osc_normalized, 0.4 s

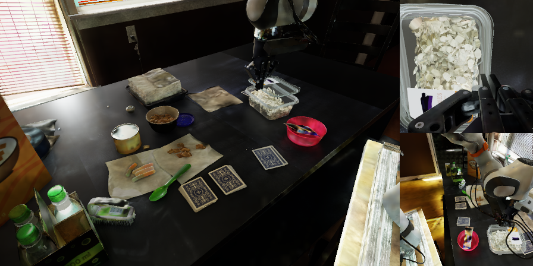R 484 -241 117, 0 0 -100, 51 86 0, 7. Camera 209 495 486, 48 -64 -60, -82 -58 -3

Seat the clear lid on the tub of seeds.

[0.003, 0.006, -0.089, -0.014, -0.009, 0.020, 1.00]
